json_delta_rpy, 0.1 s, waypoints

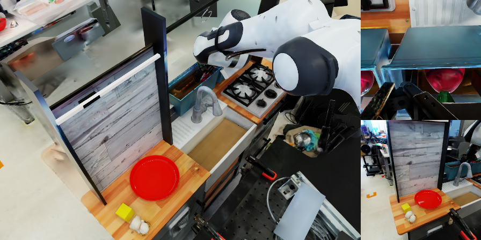R 732 -326 148, 35 1 -94, -3 100 0, 73. Camera 219 348 916, 43 -44 -79, -72 -70 0

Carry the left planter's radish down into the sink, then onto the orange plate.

{"arm": {"position": {"x": -0.8, "y": -0.6, "z": -0.5}, "rotation": {"roll": 0.0, "pitch": -0.6, "yaw": 0.2}, "grip": 0.37}}
